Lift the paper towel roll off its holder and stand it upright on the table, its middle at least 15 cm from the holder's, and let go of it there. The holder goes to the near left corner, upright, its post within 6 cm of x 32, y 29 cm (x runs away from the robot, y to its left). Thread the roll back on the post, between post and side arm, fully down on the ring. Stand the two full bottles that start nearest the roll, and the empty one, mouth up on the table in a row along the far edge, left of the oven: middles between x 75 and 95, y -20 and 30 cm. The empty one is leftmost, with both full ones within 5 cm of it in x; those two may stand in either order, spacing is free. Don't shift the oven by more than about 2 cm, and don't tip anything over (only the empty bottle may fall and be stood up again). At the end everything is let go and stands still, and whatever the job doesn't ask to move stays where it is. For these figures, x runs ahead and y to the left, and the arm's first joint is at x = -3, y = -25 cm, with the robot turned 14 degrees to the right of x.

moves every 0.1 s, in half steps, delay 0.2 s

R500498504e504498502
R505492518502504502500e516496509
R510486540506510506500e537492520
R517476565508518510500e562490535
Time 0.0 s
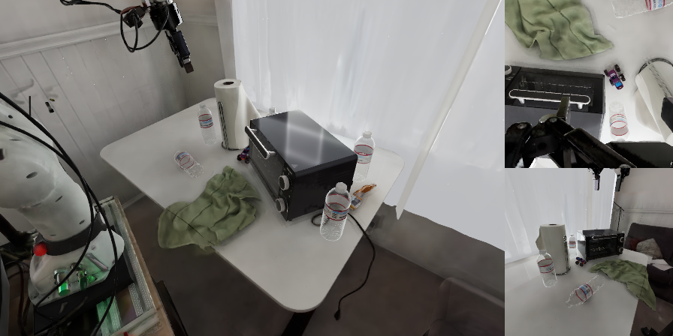C538 R450554438517598500461507592088e369477342

R527472591511526515500e589488552
R538472610513532519500e612490568
R546478624511538523500e629496588
R555488635507544528500e640508607
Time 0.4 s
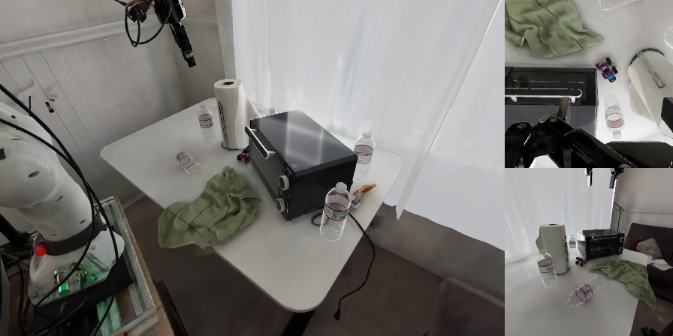C538 R453550448515599505470500595088e377477347

R561500643505548528500e643522625
R566516651501552528500e641540639
R568532653497554526500e634556651
R566548651495556522500e622574658
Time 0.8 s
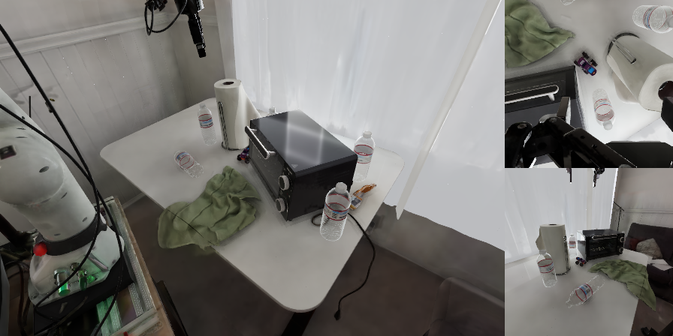C538 R462549466506599508492492599088e394478360

R562560647493558518500e608590659
R553572641491556514500e590604656
R543578632489554511500e574612650
R532580621486550507500e557618641
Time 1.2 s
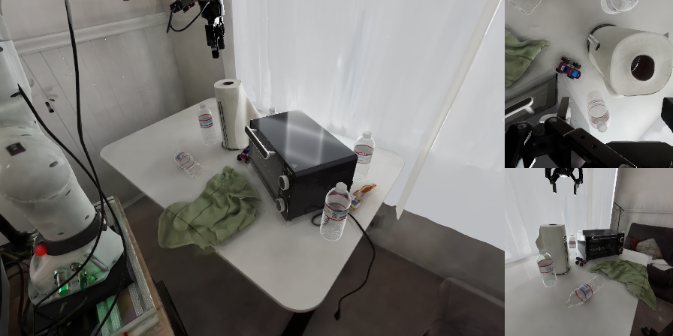C538 R470556484500600507516493598088e408485376

R521578607488544503500e542618626
R513570591488538501500e530612609
R506560576490532499500e519600591
R503544558492526498500e512584572
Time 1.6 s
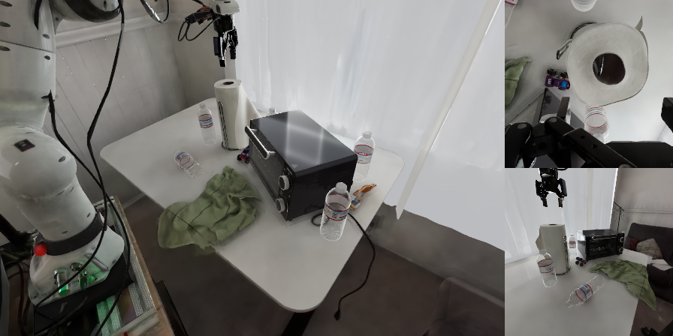C538 R475569500498600502539499592088e416499394

R500526540494518498500e507562550
R499510522496512500500e506540532
R499498510496508502500
R498492502498506502500
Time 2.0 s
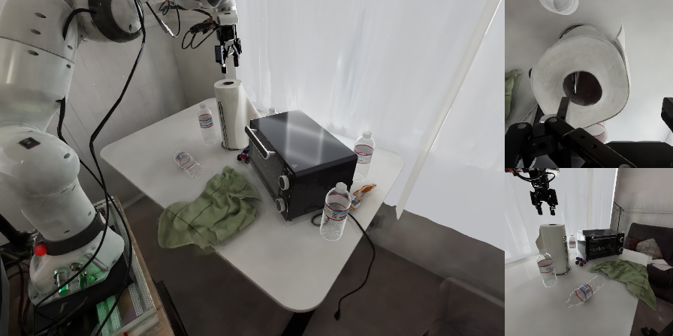C538 R476578509500600499549501587088e418510404

R498492498
R496496496
R494498496
R494498496
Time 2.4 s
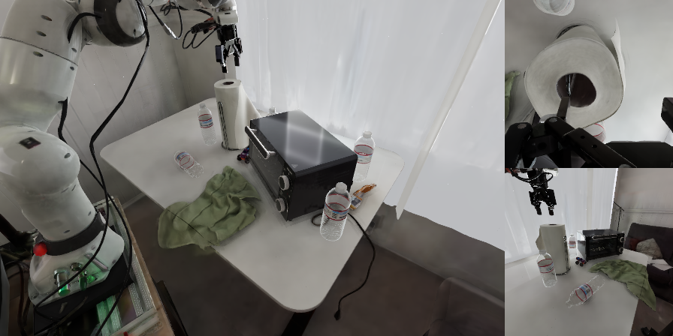C538 R476577509501600499550501586088e418512405

R494498500
hold
hold
hold
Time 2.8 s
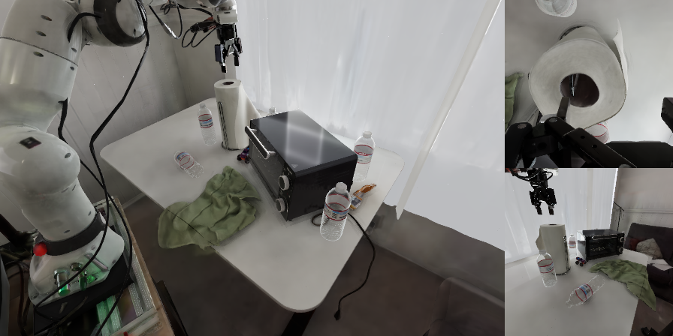C538 R475576509499600498551502586088e418512405

hold
hold
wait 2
R502512498500498500462
R504522496500496500462
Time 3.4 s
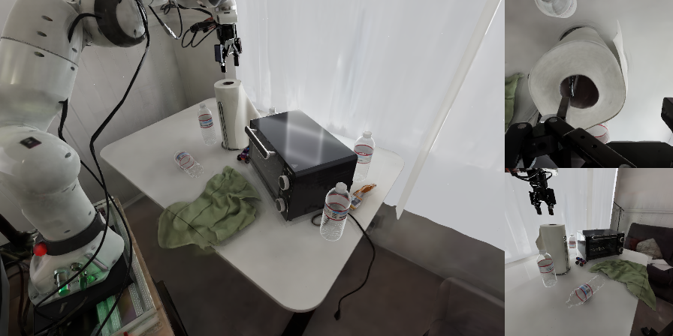C538 R475577509499600498552502586088e418512406

R506532496500494500465
R506540494500494500476
R506546496502494500486
R506548496502494498500
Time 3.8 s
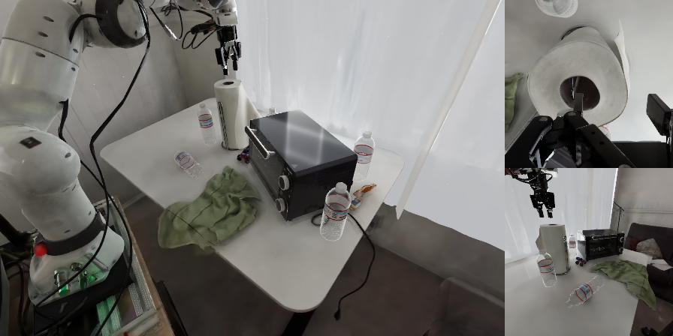C538 R475579509499600497552503586059e418513406

R504548496502494498500
R504550496504494498500
R504546496504494498500
R502542496504494498500
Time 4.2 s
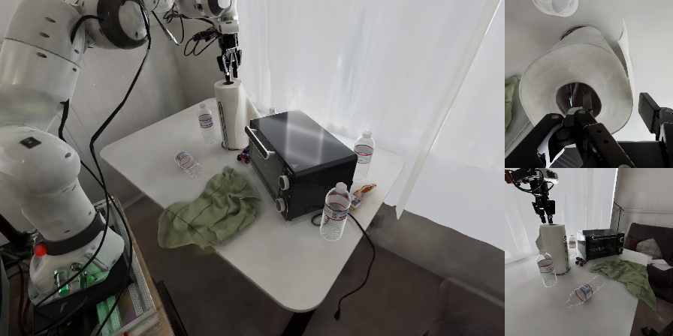C538 R476585509499600496551504586050e418513406

R502532494502494500500
R502524496502494500500
R502514496502494498460
R502510496504494498460
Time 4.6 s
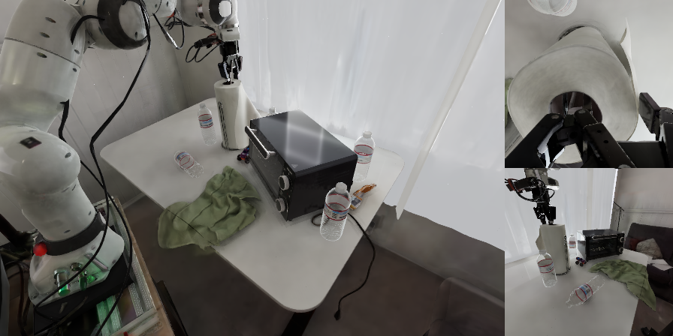C538 R476591509499600496551504586050e418514406

R502508496504494498460
R502506496504494498463
R502506496504494498463
R502506496504494498463
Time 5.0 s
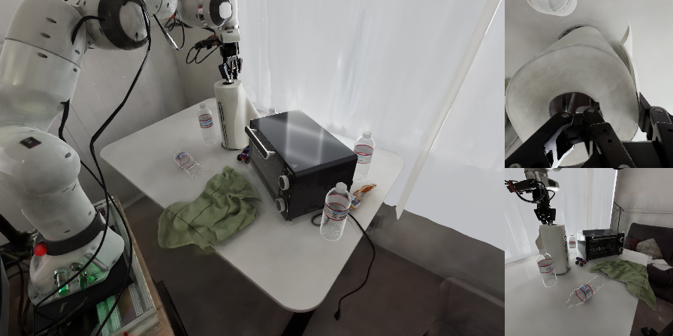C538 R476591509499600496551504586037e418513406

R500506494
R500506494
R500506494
R500508496
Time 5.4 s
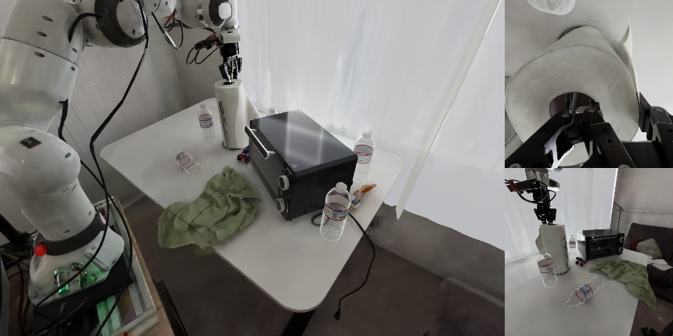C538 R476591509500600499549501587037e418512405

R498486496
R498462494500500500490
R494422492504500498490
R491382488508500496490
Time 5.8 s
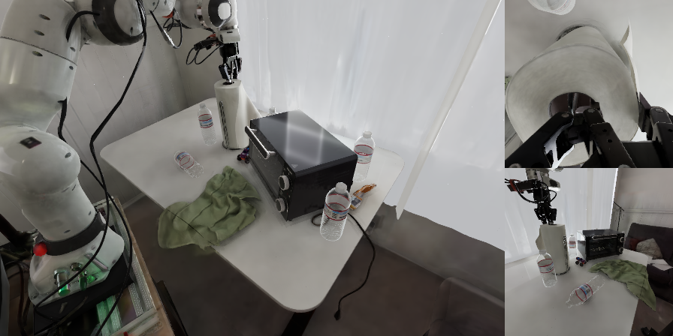C538 R476591508500600499549501587037e417510404

R487346483508500496490
R485326475506500496490
R478320467504500498490
R476322465504500498490
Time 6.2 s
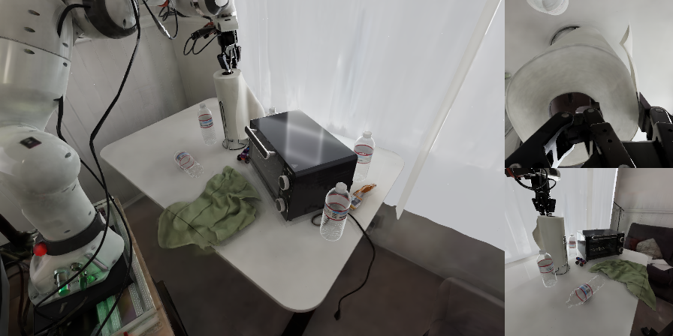C538 R476575509503600505549494587037e416505400

R474326459506500496490
R472332455510500494490
R467340450510500492490
R463350444510502492490
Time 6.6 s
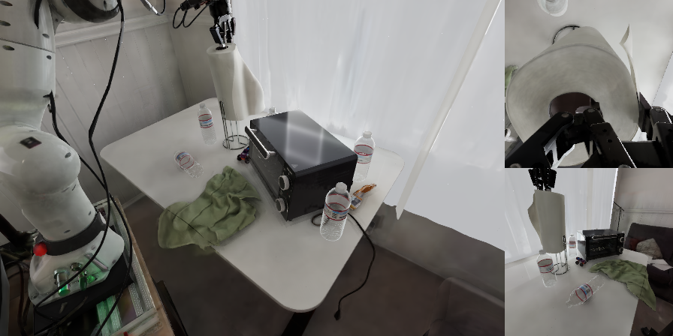C538 R475553505505599510549488587037e412498394

R463354446504502494490
R470356453
R478374467
R489390483
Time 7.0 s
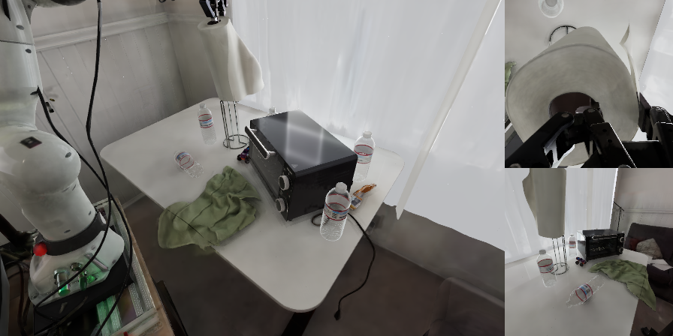C538 R471529499509598518547480586037e408490386

R498428496
R502460504
R504484508
R504492506
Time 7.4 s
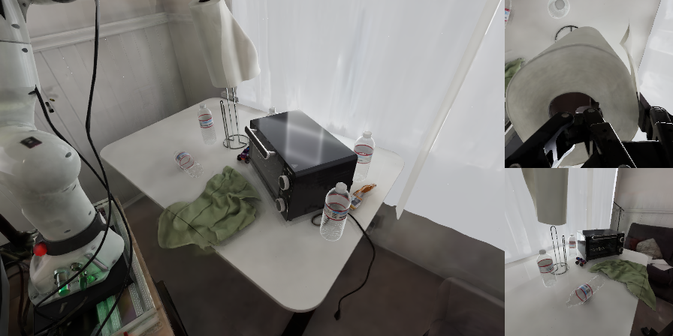C538 R469516496509598518547480586037e408490386

R504490502
R502486498
R502480500
R500472502
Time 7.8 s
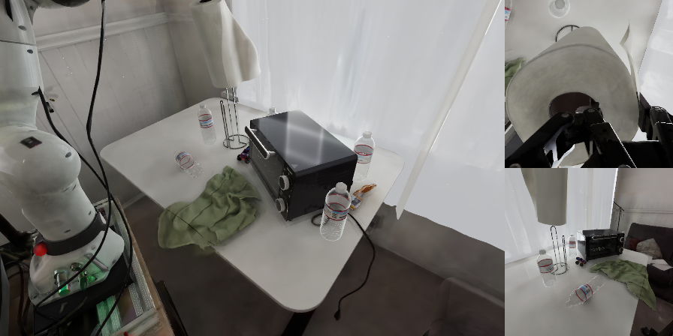C538 R469518497508598515547483586037e409492388

R498464504506502498490
R498464502506502498490
R498470500
R498484500
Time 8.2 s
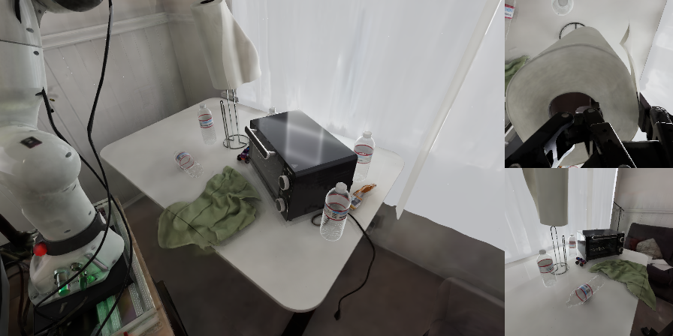C538 R470518497509599514548483586037e410493390

R498496500
R498504502
R498508502
R500506500
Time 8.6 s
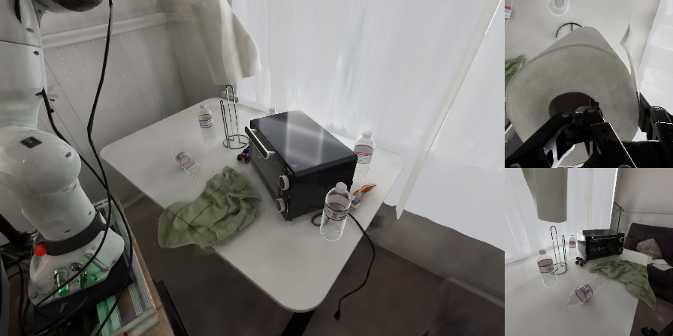C538 R469514497510598516549481585037e410493390

R500504500
hold
hold
hold
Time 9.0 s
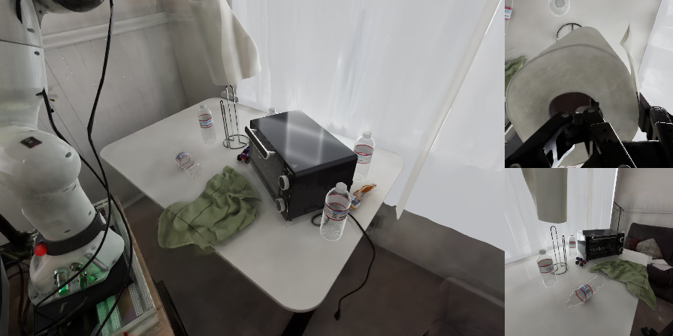C538 R469515497510598515549482585037e410493390

R470496500500492500490
R440492499498484500490
R442492499498484500490
R428484494498480500490
R423480490496476500490
R415478486496474500490
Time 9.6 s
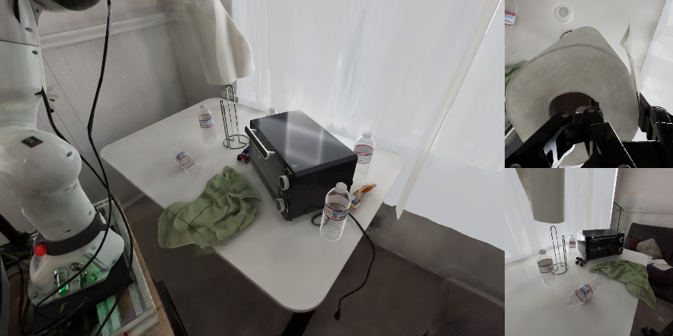C538 R462514499508598516544482588037e408492390

R407484491494472500490
R404490495492472500490
R406496497492472498490
R410508503492472498490
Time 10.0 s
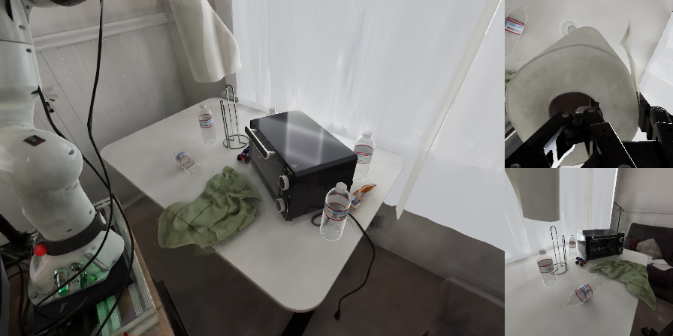C538 R450511500505599516536483592037e405490388

R414518506492470498490
R418524508492470498490
R425534512492470498490
R427542516494472498490
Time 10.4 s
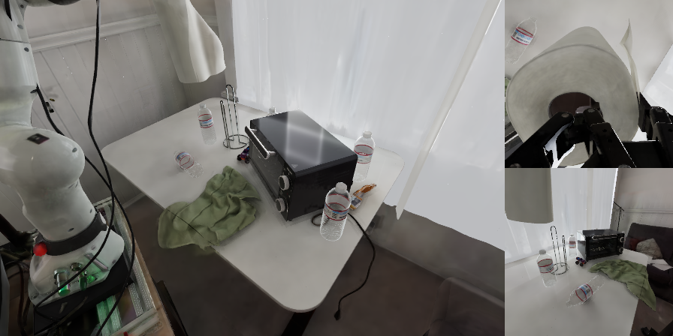C538 R434513504502599514522486596037e401490389

R433546519494472498490
R439556525496472496490
R445562531496470496490
R450566535498472496490
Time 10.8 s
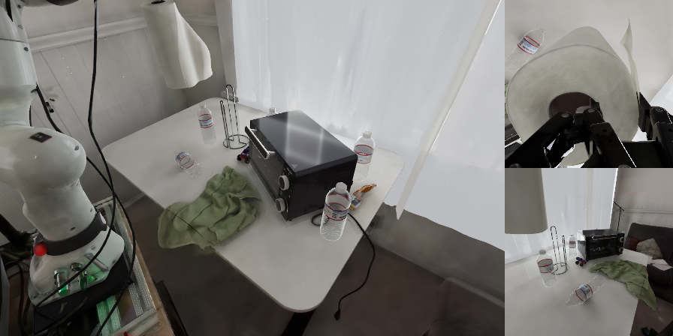C538 R421519507500599510510490599037e398490390

R454572534498472496490
R458576532498472496490
R461578530498470496490
R465582528498470496490
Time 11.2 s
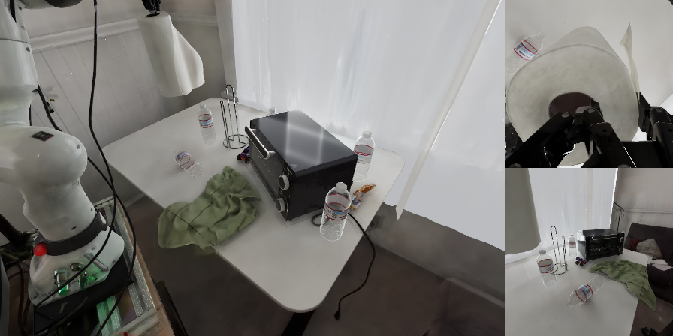C538 R413528511499600508500492600037e396491392

R469584526498470496490
R471584523498472496490
R477586519498472496490
R479588517498470496490
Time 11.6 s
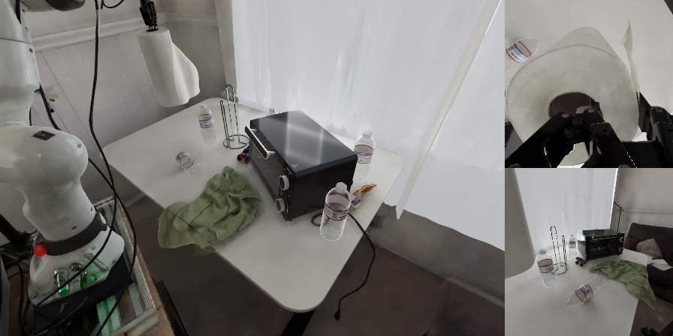C538 R406542516499600506485494599037e395492394

R483588515498470496490
R487592513498470496490
R489594513498470496490
R491592510498472496490
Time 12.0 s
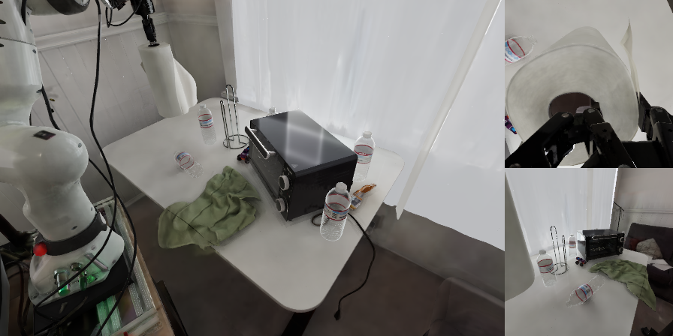C538 R401555518499600503473497596037e394494396

R494594508498472496490
R496594506500470496490
R498592504500470496490
R502564502500478498490
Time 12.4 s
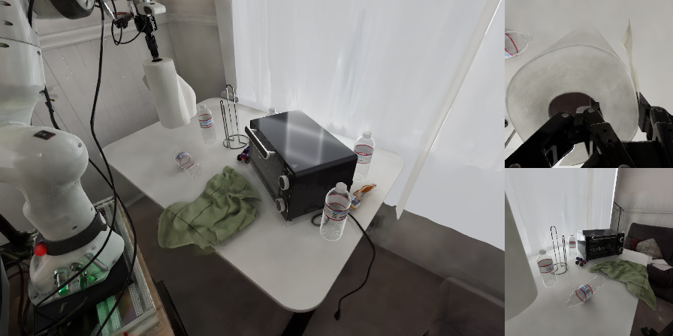C538 R399570519499600501461499592037e395496399

R504556502500484498490
R508548502502490498490
R508546502502492498490
R508544502502492498490
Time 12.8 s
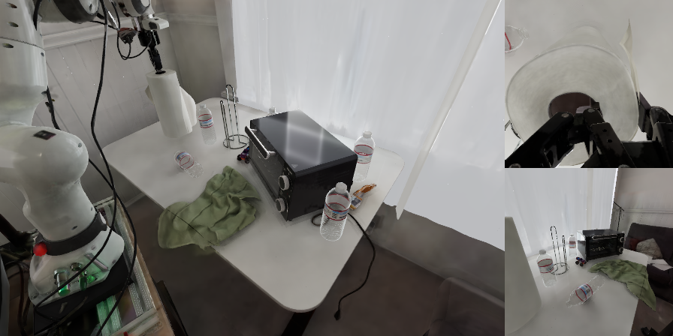C538 R398580519499600500455500589037e395498401

R510538501502494498490
R510532501502494498490
R510520501502494498490
R512516501502494498490
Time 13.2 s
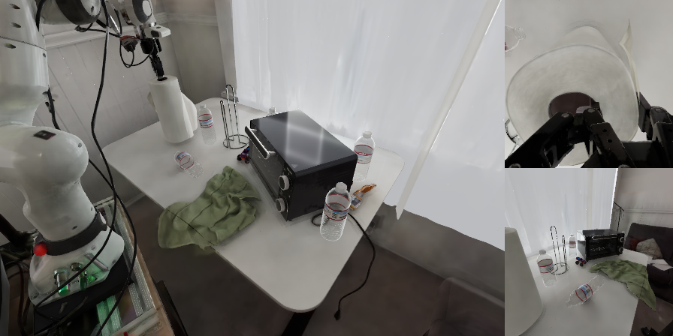C538 R397587519499600499454500589037e395499401

R512514503504496498490
R512516503
R512518501
R512516501
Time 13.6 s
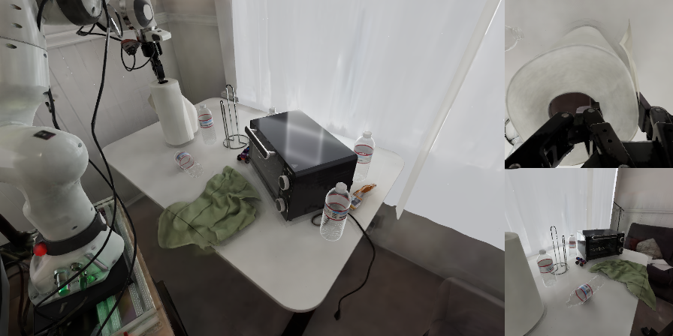C538 R397589519499600500453500588037e395499402

R514514501
R514508501
R514504501
R514502501
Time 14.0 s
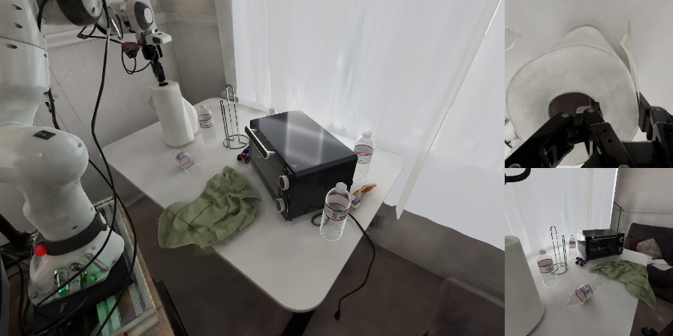C538 R397591519499600500453500588037e395499402

R514500501
R514500501
R514500501
R510500499
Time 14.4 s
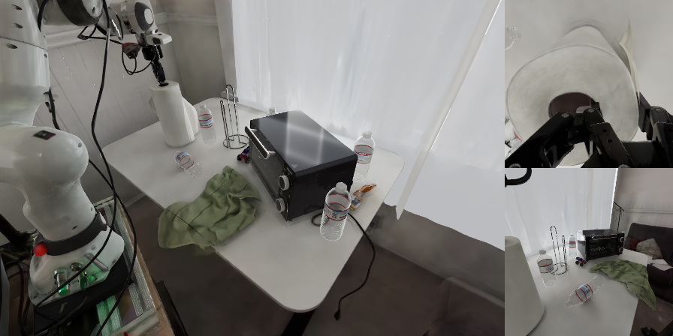C538 R398591520500600500453500588037e395499402

R506498500
hold
hold
hold
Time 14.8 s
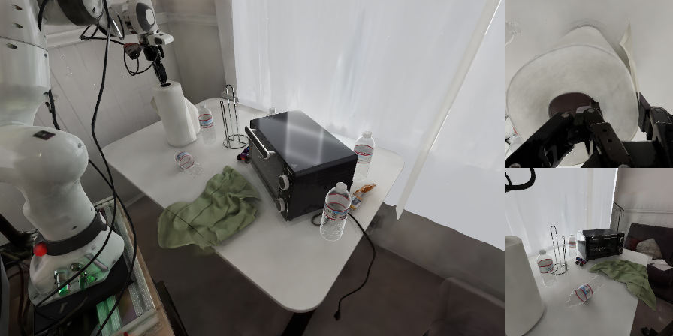C538 R399592520500600501452499588037e395499402

hold
hold
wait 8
R498502498498500500516
R500502498498500500516
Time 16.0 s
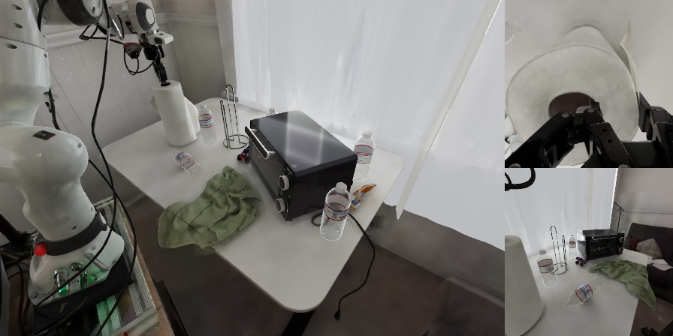C538 R399591520500600501452499588037e395499402

R500502498498500500516
R500502498498500500510
R500504496
R500504496
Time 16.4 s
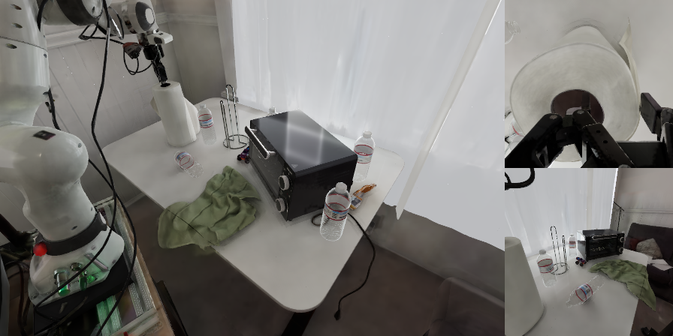C538 R399591520500600501452499588053e395499402

R500504496
hold
hold
hold
hold
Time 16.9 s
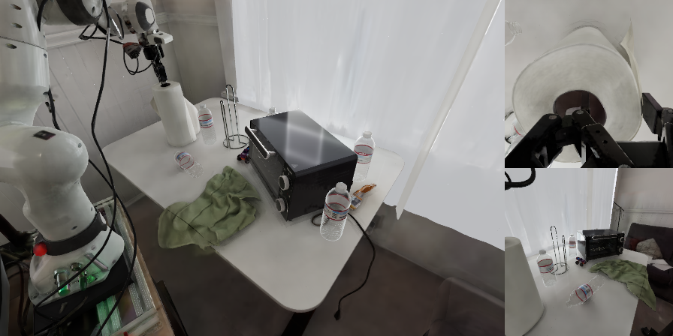C538 R399591519500600500452500588053e395499402

R500480502
R500460502
R502440502
R506426502
R532432494502510502500
R555444487502520502500
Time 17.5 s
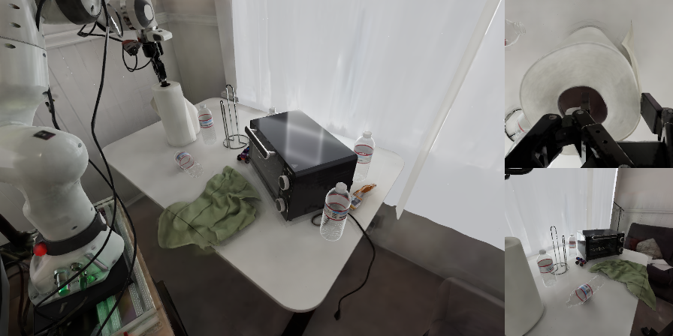C538 R399587519501600500452501588053e395498401

R561462485500522502500
R569472480500530504500
R571478476500536506500
R575482474502542506500
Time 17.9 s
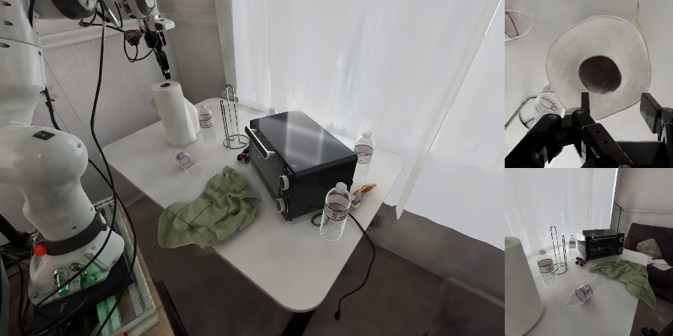C538 R407580517503600500457501590053e396496398

R579482470502544506500
R580486468502544506495
R578488466502544506495
R578492466502544508494
